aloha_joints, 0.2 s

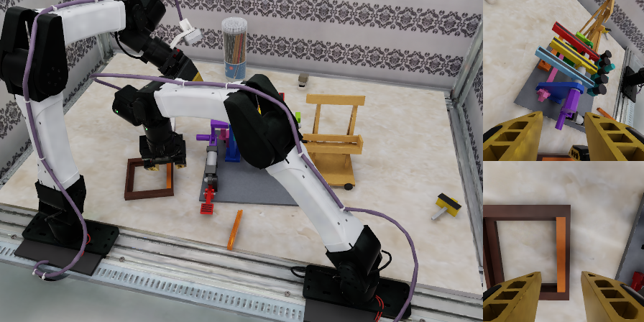R joints 69 136 118 -62 11 47, 207 154 51, 24 9 -97, 34 -94 0, 39. L joints -8 99 85 -56 50 30, 348 112 207, 8 -78 -62, -77 -44 45, 40. Camera -433 -181 755, 69 17 -70, 23 -97 -1
[-0.136, 1.732, 1.486, -0.980, 0.866, 0.524, 0.43, 1.199, 2.380, 2.065, -1.084, 0.193, 0.826, 0.42]

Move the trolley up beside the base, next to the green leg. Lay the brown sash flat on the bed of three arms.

[-0.136, 1.732, 1.486, -0.980, 0.866, 0.524, 0.44, 1.191, 2.391, 2.004, -0.999, 0.193, 0.818, 0.42]
